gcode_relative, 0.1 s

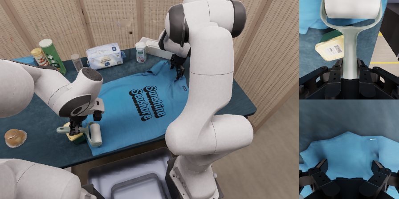R 561 -392 11, -1 18 -98, -100 0 0, 85. L 270 200 129, -1 48 -88, -100 0 1, 24. Camera -198 -10 861, 57 -17 -80, -29 -96 0

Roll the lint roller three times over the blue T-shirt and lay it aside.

T2 G91 G1 X0.0 Y-0.5 Z0.5 A0.0 B0.0 C0.0 S0.4
